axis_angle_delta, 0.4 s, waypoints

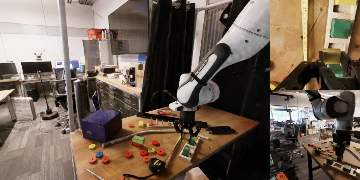R 402 -129 57, -4 1 -100, -97 -23 3, 31. Camera 132 481 487, 71 -66 -25, -69 -72 -3

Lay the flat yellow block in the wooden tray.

position: -2.0 0.3 0.2; rotation: -0.23 -0.59 -0.77 3.4; gripper: 0.0
